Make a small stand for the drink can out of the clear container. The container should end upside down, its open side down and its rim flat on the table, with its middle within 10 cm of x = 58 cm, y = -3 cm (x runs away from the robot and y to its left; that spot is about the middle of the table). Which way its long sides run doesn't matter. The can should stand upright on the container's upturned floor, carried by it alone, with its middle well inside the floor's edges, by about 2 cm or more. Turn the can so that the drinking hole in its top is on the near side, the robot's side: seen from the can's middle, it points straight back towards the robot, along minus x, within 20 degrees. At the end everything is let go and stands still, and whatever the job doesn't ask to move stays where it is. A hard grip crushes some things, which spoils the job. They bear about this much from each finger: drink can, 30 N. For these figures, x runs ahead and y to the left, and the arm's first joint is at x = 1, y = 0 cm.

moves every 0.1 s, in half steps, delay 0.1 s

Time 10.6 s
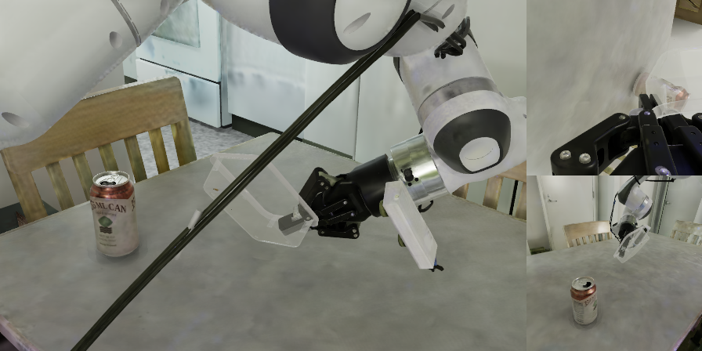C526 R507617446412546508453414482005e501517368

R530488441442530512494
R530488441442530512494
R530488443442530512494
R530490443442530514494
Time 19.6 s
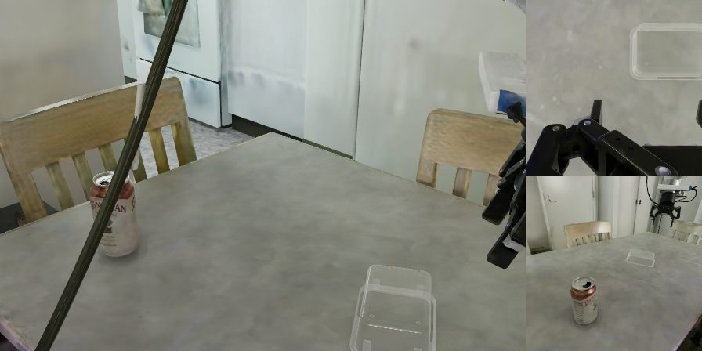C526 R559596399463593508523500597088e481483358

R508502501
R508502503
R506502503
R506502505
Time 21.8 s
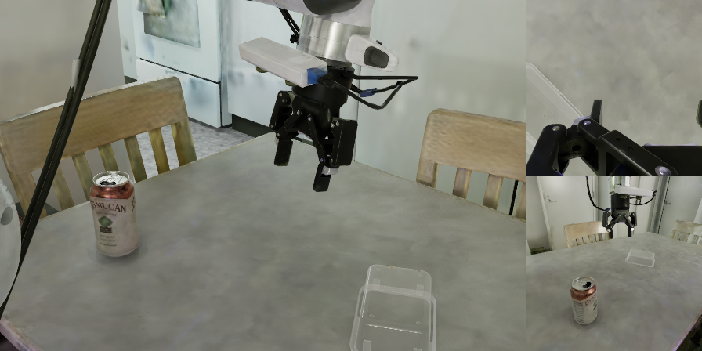C526 R506602453481598489440497580088e461482370

R293490557518420484500e426464474
R235486555522402482500e413462467
R225482536524400482500e416464459
R295484515519422488500e438468461
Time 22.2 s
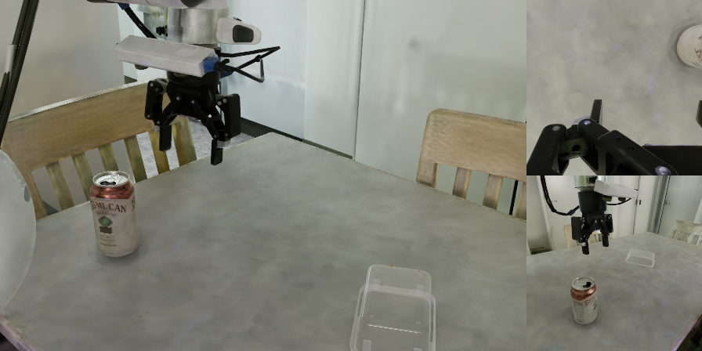C526 R467602468494599492410498543088e449479370

R341484498517442492500e454472461
R433488485511466495500e477478466
R490492483509482495500
R512494481506490497500
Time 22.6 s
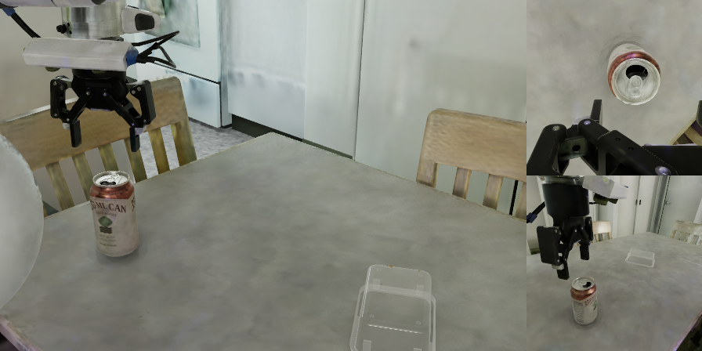C526 R441600471499600497401499514088e441477368

R512496481506494497500
R508496483504496496500
R504494482504496496500
R502494482
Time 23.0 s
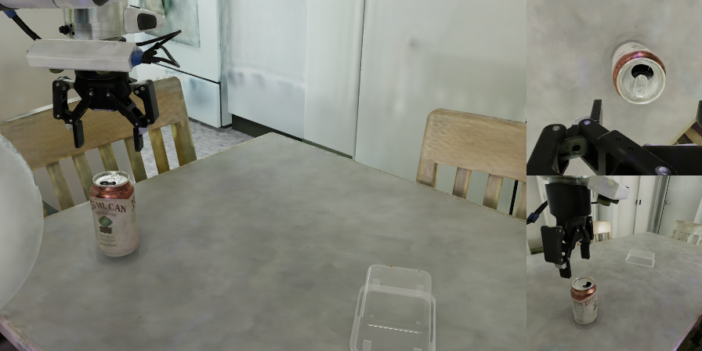C526 R442600471500600499401500513088e441476367

R499496486
R499498492
R496500496
hold
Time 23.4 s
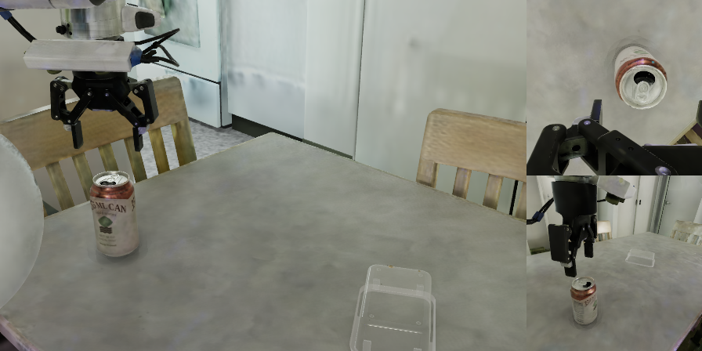C526 R442599469500600500401500512088e441475365

R500502504
R501502506
R501502506
R501502506
R499502506
R499502506
R499502506
R499502506
R499502506
R499502506
R499502506
R500504504
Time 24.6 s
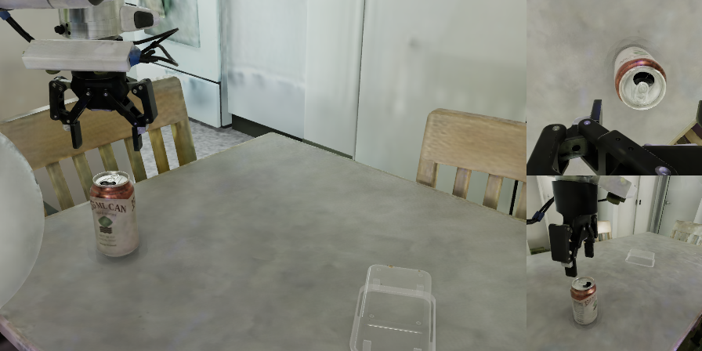C526 R442599469500600500401500511088e440475365

hold
hold
hold
hold
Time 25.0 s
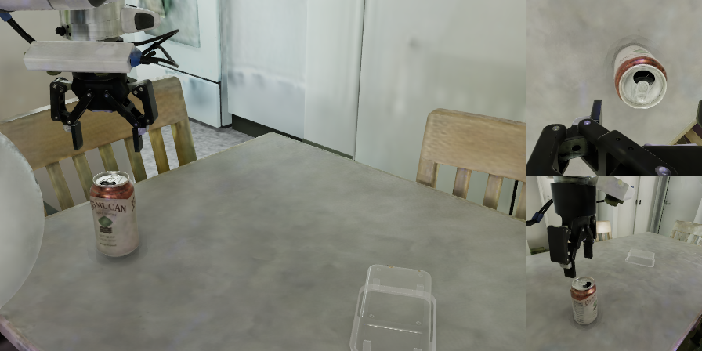C526 R442600469500600500401500511088e441475366

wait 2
R500514496
R501530494
R501556494500508502500
R501570494500512502500
R501574492502516500500
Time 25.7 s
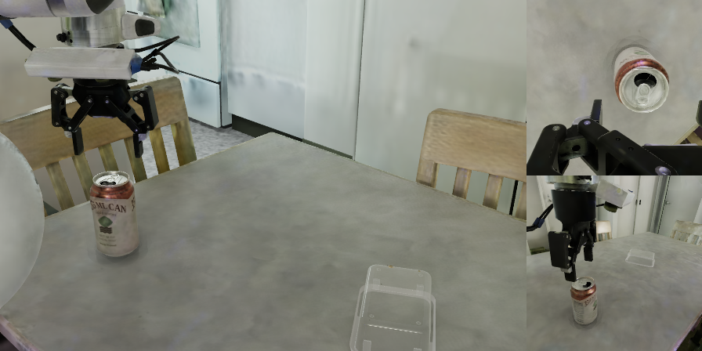C526 R442605469500600499401501513088e441477368

R501558492502514500500
R501548492502514500488
R501536492502512500488
R501530494502512500490
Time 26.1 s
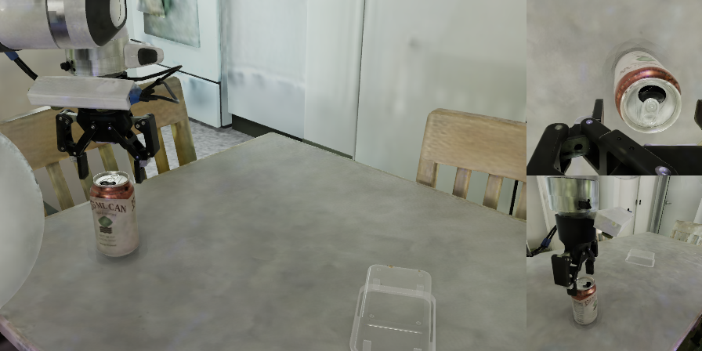C526 R443613469500600499401501517080e441480372

R501526494502512500500
R499524494502510500500
R499522494502510500500
R499522494502508500500
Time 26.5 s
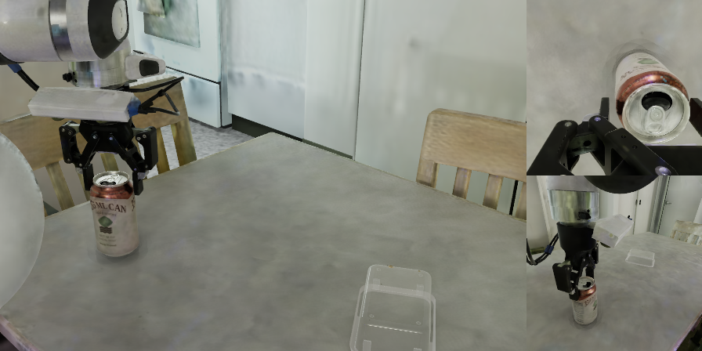C526 R443617469500600499402501521075e441481374

R499522494502506500500
R499518494502506500500
R499514494
R499508494
